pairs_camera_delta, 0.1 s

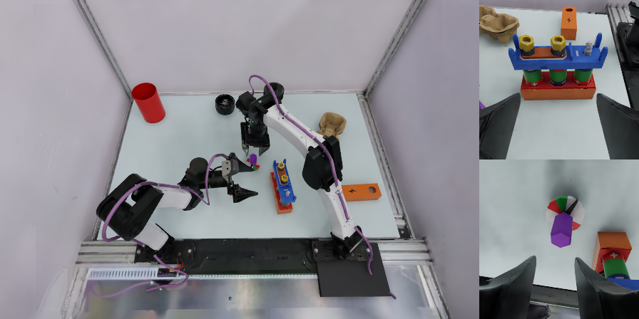R 51 -29 990, -9 40 91, 99 -2 11, 46. L 43 73 903, 99 -8 8, 11 85 -51, 87. Camera 969, -2 -51 -86

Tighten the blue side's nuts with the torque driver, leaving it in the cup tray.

R: position x=+6 y=+9 z=+3 rotation rx=-2.8 ry=+2.2 rz=-1.1 grip=+1 | L: rotation rx=-0.1 ry=+0.0 rz=+0.1 grip=+1
